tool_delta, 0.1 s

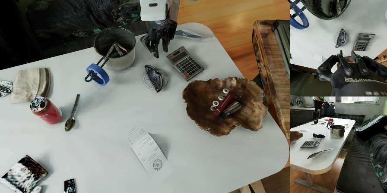R 52 517 446, 12 98 -16, 79 0 62, 40. Camera 680, -1 89 46, 100 1 0

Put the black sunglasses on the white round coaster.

R502501504500500501499
